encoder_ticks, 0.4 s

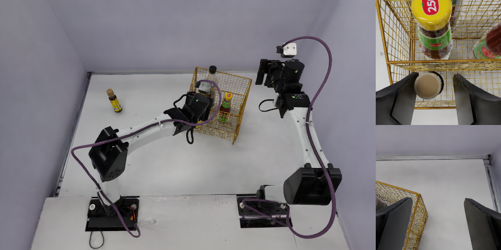R joints -3 78 77 -15 0 0, 437 -322 325, 96 -4 -28, -4 -100 1, 68. L joints -52 107 86 -15 -28 -18, 375 -53 174, 81 -27 -52, -32 -95 -2, 44. Camera -168 2 950, 51 -1 -86, -1 -100 0
2015,2938,2918,1880,2047,2045,68,1452,3267,3028,1880,1730,1849,44

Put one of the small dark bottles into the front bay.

2015,2938,2918,1880,2047,2045,68,1437,3201,2990,1848,1732,1851,68
